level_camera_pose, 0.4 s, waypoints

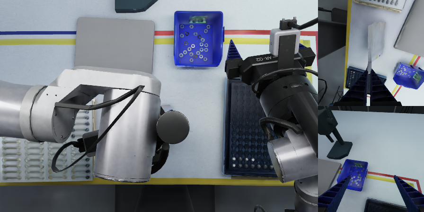R 195 622 153, -13 60 79, 99 1 15, 103. L -29 614 -42, 0 99 -10, -24 10 97, 8. Camera 848, -2 100 2, 100 2 0
R549655288487560579599501515103 L493654240500599490476510597008

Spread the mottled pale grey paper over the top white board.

L488645249500600490475510596000
